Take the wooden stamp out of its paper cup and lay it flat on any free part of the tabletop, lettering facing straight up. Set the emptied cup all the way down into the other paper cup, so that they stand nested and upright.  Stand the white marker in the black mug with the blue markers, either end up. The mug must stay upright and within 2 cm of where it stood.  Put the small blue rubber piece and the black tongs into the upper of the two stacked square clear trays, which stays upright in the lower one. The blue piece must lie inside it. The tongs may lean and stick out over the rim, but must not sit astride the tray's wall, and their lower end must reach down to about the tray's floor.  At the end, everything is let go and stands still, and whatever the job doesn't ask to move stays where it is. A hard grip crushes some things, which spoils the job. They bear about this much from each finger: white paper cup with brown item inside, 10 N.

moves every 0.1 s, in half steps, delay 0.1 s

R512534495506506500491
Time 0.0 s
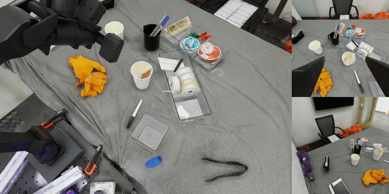C563 R475602350548565559577501436086

R525566492513512497491
R539604488519520497482
R546620486526524497488
R547626482526524497483
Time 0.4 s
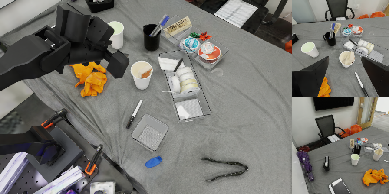C563 R480618348555559559570507429061

R546620484524522496500
R535594487519516497493
R526570491515512498505
R513534497507504498500
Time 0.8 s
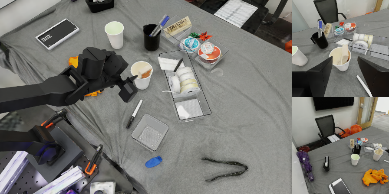C563 R488640345565549559559517421051

R504510499
hold
hold
hold
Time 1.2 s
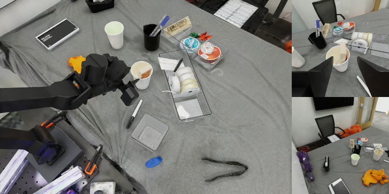C563 R489643344566547559558518421050

R513516514
R528530527
R534536533502498501500
R535534531
R532528528
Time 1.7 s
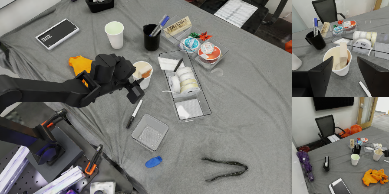C563 R494649349565547560559518421050

R528524525
R517514515500500500460
R505504505500500500460
R500500500500500500465
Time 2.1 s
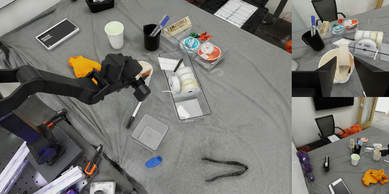C563 R498652353565547560559519422028

R501500498500500500481
R501502498500500500482
R500502500500500500482
R500458500
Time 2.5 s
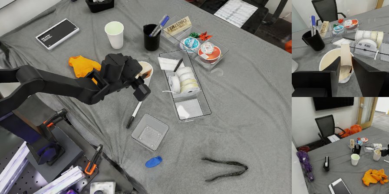C563 R498652353564547560559519422020

R499420498
R500392500
R500386500
R501396498
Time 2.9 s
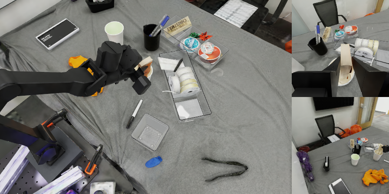C563 R499637353564547560559519422020

R499410498
R498450499
R500482500
hold
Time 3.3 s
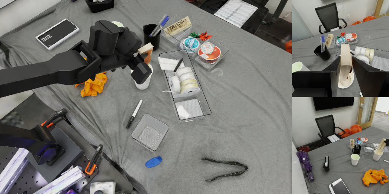C563 R499623353565547560559519422020

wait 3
R487504494519516522490
R472510488539532546490
R462522481552544565490
R460536478553548569490
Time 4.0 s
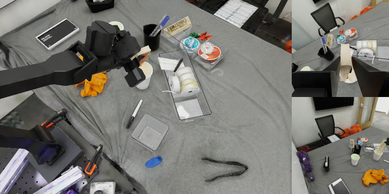C563 R495624352564550559541542419020

R456550479553550569490
R456558479553552569490
R456568479551554569490
R456572479551554569490
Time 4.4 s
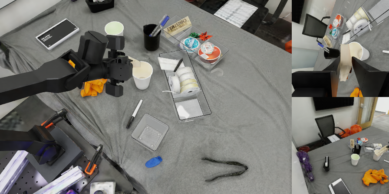C563 R486634347559559555484576436020

R455584481552554567490
R459596482552554567490
R476612491536540548490
R492624498523526529490
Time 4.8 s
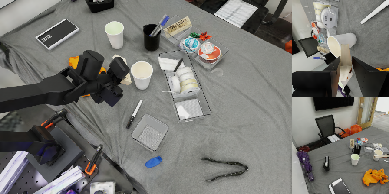C563 R478652343553566554433571479020

R500612500509512513490
R502592501503504503490
R502564501
R500544500
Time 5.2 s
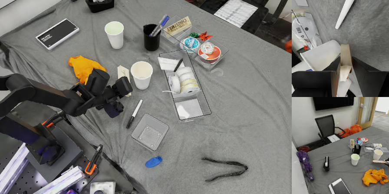C563 R477673343552567554426566490020

R500520500500500500520
R498506499499500502520
R495496488499500502540
R495486480500500500521
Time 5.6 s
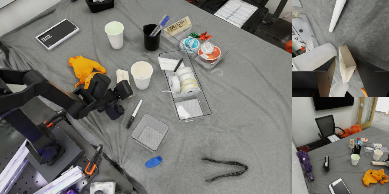C563 R477676343552567554426566489045

R483492470500500500511
R470500467
R479502479
R493500494
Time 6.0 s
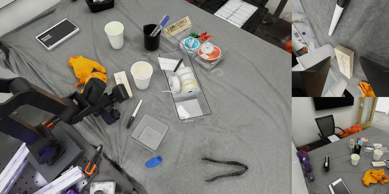C563 R473675337552567553426566489060

hold
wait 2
R499468498497496497500
R500438494491492493500
R515426500473470478491
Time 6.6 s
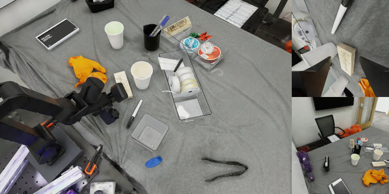C563 R473671337552566554427567488060

R531426509456450463491
R540440513447438454489
R542456512447436454500
R542470514448434454488
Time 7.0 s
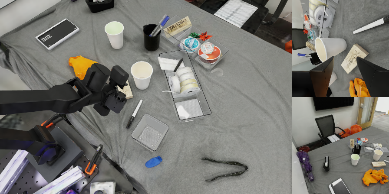C563 R479658338550570551456572446042

R542476514448434454500
R542478514448434454489
R542478514446432456500
R542476514448432456492
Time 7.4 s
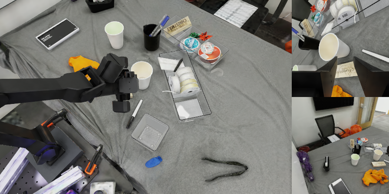C563 R488653341547573549510551415028

R540472513450432457500
R535476510460444466500
R527478508468456474500
R513490504485478487500
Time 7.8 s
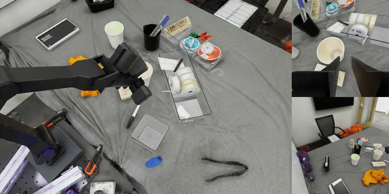C563 R495648344545576547557516419023

R503496503495492496500
hold
hold
hold
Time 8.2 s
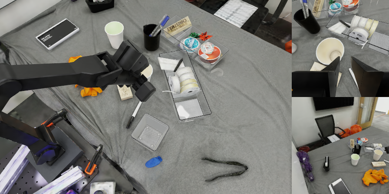C563 R497647344544577546563511423023

hold
R517524515
R531550530
R532552534
R527544528
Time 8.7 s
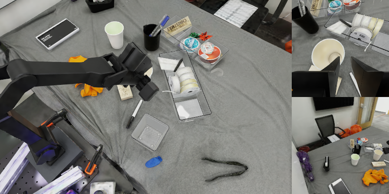C563 R500654348544577547563511423023

R515524515501500498484
R505508504501500498484
R500500500500500500493
hold
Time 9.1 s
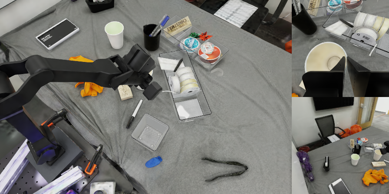C563 R503658351544576547563511423003

hold
hold
R500460500
R499418498
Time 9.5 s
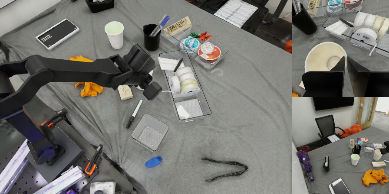C563 R502657350544577547563511423003

R499388498
R498384499
R498394499
R496408499
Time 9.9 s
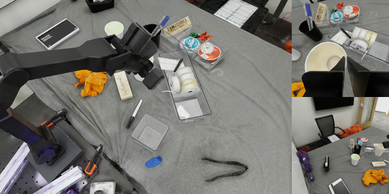C563 R503636351544577547563511423003

R498450499
R500482500
hold
hold
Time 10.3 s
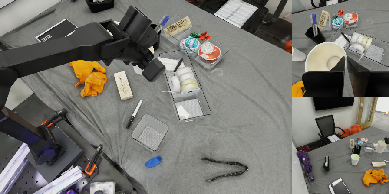C563 R503627351544577547563511423003

hold
R484498533500492500500
R469496564500484500500
R455490593501476498500
R452490605500476500500
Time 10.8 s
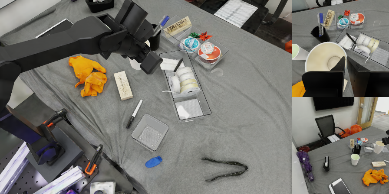C563 R499627359541577550569510428003

R448486610500476500500
R448486610500476500500
R449484608500476500500
R449482608500478500500
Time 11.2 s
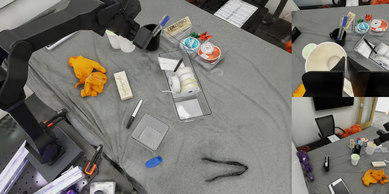C563 R488625381531577556580510441003

R449484608500478500500
R446484610500478500500
R449498606500478500500
R450508602501480498500
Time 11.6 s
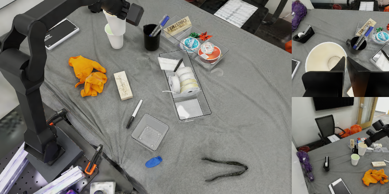C563 R478623403523577560588510454003

R469552566500488500500
R487586532500494500500
R502604509
R501604504
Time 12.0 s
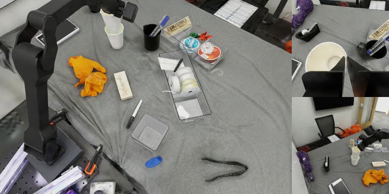C563 R473635414518577561591510460003

R499582502
R501566502
R500546500
R498536501
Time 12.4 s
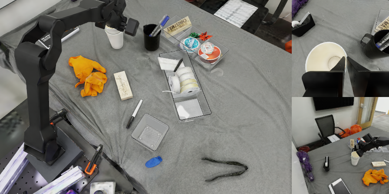C563 R473650414518577561591510461003

R498518501500500500520
R500504500500500500520
R499504498500500500510
hold
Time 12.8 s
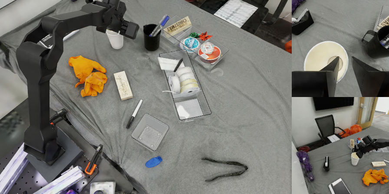C563 R473654414518577562591510461024

hold
hold
hold
R494470484
R490438468
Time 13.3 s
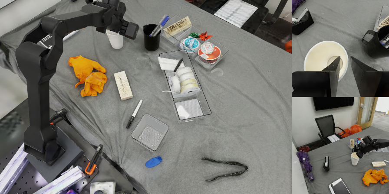C563 R473653414518577562591510461021

R499440437477496502500
R509458415456494502500
R524504386446496506507
R531542374450500509507
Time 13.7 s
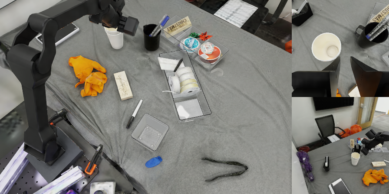C563 R473643401516587547592504462022

R536562367451502511507
R533562368453502512500
R533560370456502510505
R535560369457502513500
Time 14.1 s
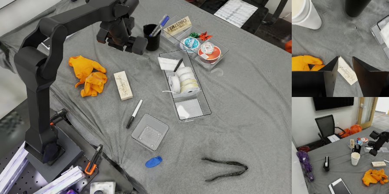C563 R480652374509598516592498461029

R534560366456502515505
R534558366456502517500
R531552374457502519505
R530546380461504522500
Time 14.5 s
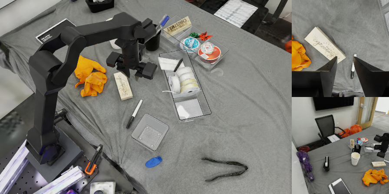C563 R487663348499599487592496461034

R522534407470502519500
R517524432479502515500
R507512469490500507500
R503504490
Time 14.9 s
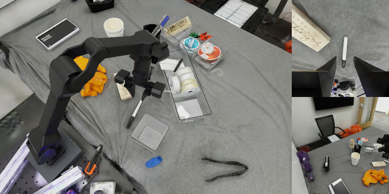C563 R492669331487594469592499460035

hold
hold
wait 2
R502534501
R502568501502502501500
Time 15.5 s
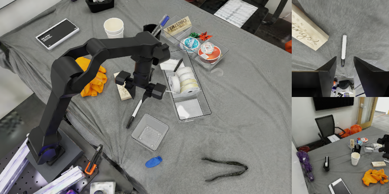C563 R491670330486594468592500460035

R500572500
R498556499
R500528500500500500465
R498510499500500500465
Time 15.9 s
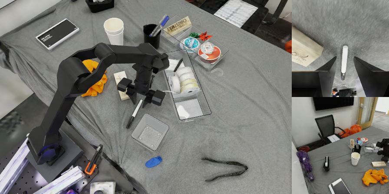C563 R492682330486594469591500459029

R499492502501500498479
R498498499500500500493
R500498500500500500493
R498500499500500500493
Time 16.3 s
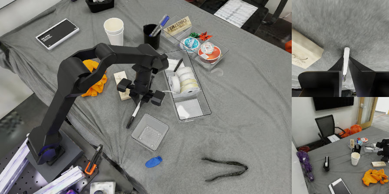C563 R492682330487594468591499460008

R498478499
R499454498
R498448499
R499454498
R498476499
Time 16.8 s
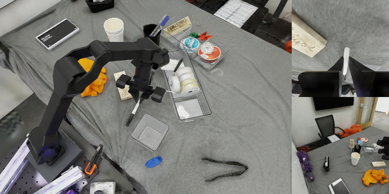C563 R492674330487594468591499460008

R498492499
hold
hold
hold
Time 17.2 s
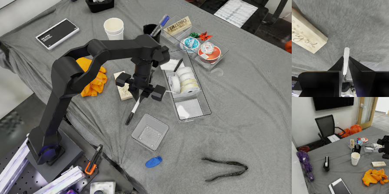C563 R492672330487594468591499460008

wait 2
R506482531511500491493
R511464563523500477493
R517440602538500467493
R520426620548500464493
R522416629552502463493
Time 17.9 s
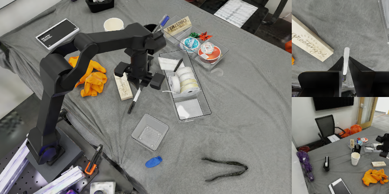C563 R494664344502599486591492459008

R521412631553502465493
R522410629555502468493
R520408626556502470493
R520404626558504471493
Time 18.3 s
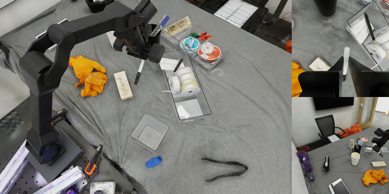C563 R498648371525594522588487453008

R519404624560504473493
R517406625560502473493
R519404624560502473493
R519408626560502473493
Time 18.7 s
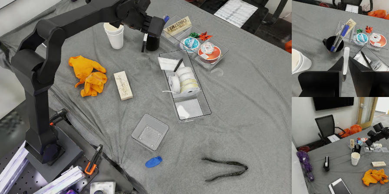C563 R502630396542571556584492447008

R518414628561502474493
R514478599549502481493
R512536570535500487493
R507574533516500494493
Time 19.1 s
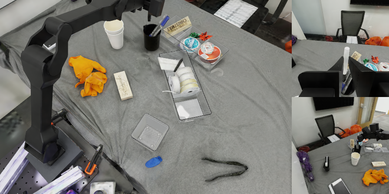C563 R505621419552539576583499444008

R501576511
R500572500
R500578500
R498574499
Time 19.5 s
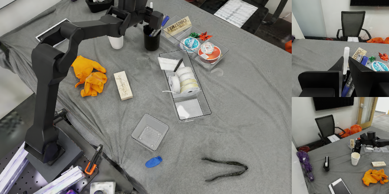C563 R506637421553535578583500444008

R498568499
R500534500500500500515
R502508501500500500515
R499494502501500498514
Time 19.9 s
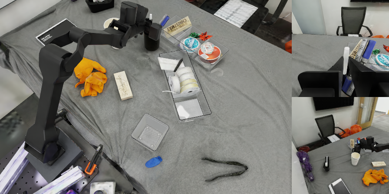C563 R505648421552535577583500444017

R500494500
hold
hold
hold
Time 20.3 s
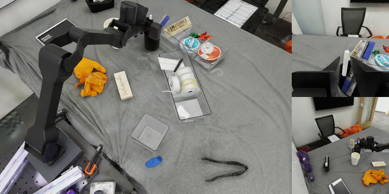C563 R505647421553535578583500444021

hold
R485480479
R471460456
R470424444498502516500
R481396443493506531500
R499404415497520549500
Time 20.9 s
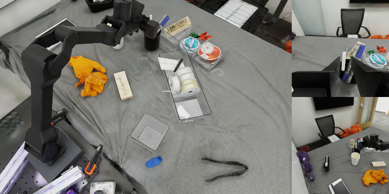C563 R501636413552539576582504442021

R508432392503532557500
R516468369508544558500
R516488363509546557500
R515502359512548553506
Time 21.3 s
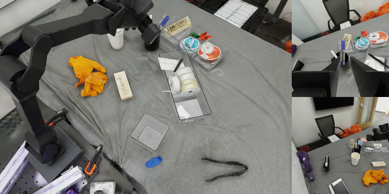C563 R503623390551557564558532425021

R515506359512550553506
R514510361513550551505
R514510361513550551500
R514512361511550549500
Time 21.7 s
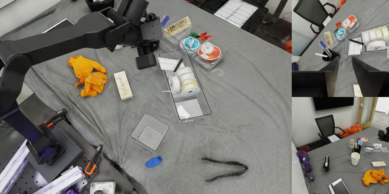C563 R507624362550570551513552416027

R515514359511550549500
R513516358511550549500
R514516361514550547505
R514520363514550547506
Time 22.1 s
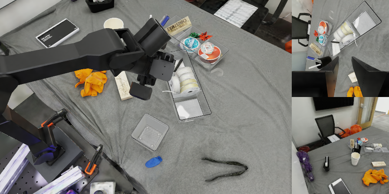C563 R510626333541582540465555424027

R514522363514550547500
R511534364513550549500
R513538366513550549500
R514550371513550549500
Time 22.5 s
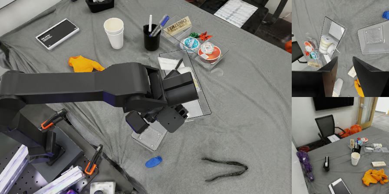C563 R512631305525590536425541449031

R512560375513550549500
R510580391512546547505
R510596405512542545505
R506614441509530534500
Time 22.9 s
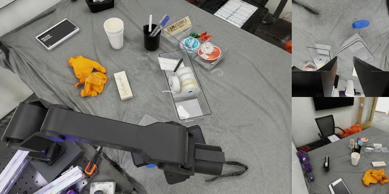C563 R514645281507593537403515481034

R504622470508520525500
R501602496506508514500
R500576506504502507500
R502538507
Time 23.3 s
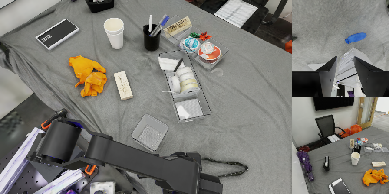C563 R514666276497591541400500494035

R501512504
hold
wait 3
R505524504500498500495
R510548507500494500495
